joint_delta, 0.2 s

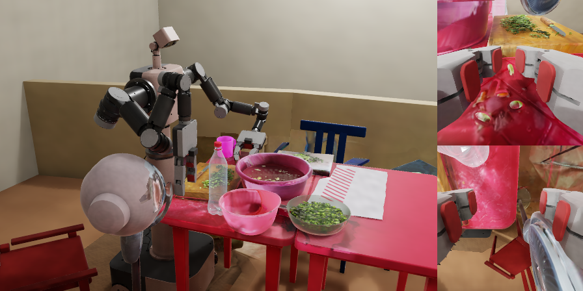R joints -34 73 -116 116 71 -147 -113, 337 -424 143, -1 0 -100, 1 -100 0, 106. L joints -120 -79 89 -50 -80 96 101, 386 153 29, -1 -95 -30, -100 2 -3, 28. Camera 957 -1736 844, -32 88 -34, 94 35 0

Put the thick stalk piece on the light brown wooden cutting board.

R500500500500500500500501 L500499502498503498498498
